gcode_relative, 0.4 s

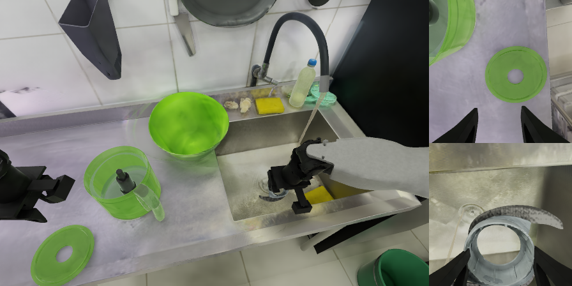R 432 -226 32, 15 7 -99, 4 100 8, 59. L 409 367 198, -7 -5 -100, -98 20 6, 41. Base. Head -12 52. Camera 172 47 652, 60 -13 -79, -20 -98 1

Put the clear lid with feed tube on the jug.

T1 G91 G1 X-21.9 Y16.4 Z38.3 A-0.1 B-3.2 C-3.2 S52.4
T2 G91 G1 X-25.4 Y34.3 Z-2.0 A2.1 B0.1 C0.8 S41.9
